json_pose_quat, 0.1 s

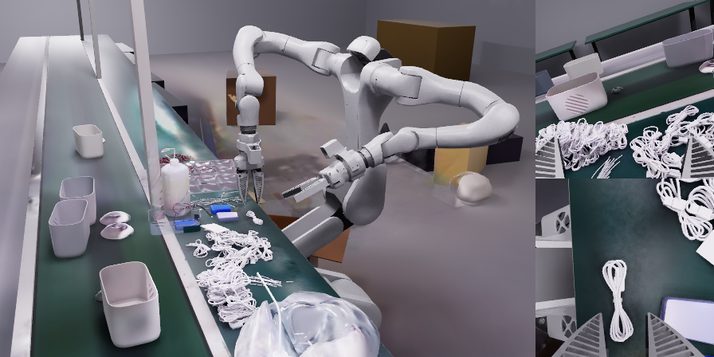R 386 -59 68, 1 12 -99, 100 -7 1, 39. L 367 265 200, 93 1 -36, -10 -95 -30, 119. Camera 959 1686 819, -32 -88 -34, -94 34 0
{"right": {"position": [0.386, -0.059, 0.068], "rotation": [0.040, -0.729, -0.682, -0.047], "gripper": 0.039}, "left": {"position": [0.367, 0.265, 0.200], "rotation": [0.096, -0.813, 0.128, -0.559], "gripper": 0.119}}

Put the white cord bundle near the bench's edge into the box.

{"right": {"position": [0.381, -0.059, 0.068], "rotation": [0.042, -0.726, -0.685, -0.048], "gripper": 0.040}}
